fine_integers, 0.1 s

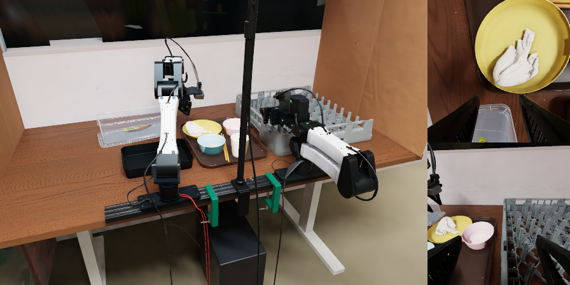R 243 -234 179, 100 7 -7, 6 -100 -1, 91. L 482 68 117, 16 -28 -94, -98 9 -20, 49. Camera -823 367 688, 83 -27 -49, -31 -95 0
24270,-23427,17926,-22630,-619,-21021,9060,48206,6753,11652,20090,-22724,5009,4869

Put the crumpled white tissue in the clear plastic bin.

24270,-23432,17950,-22624,-617,-21032,9060,47257,4225,10470,19578,-22233,5018,4832
